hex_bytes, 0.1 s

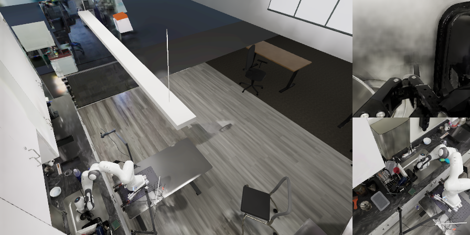R -990 2353 643, 19 94 -28, 51 -34 -79, 45. Camera 2381, 0 72 69, 100 0 0

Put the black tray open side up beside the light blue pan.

80383A7DF7CC7FB7FF79D
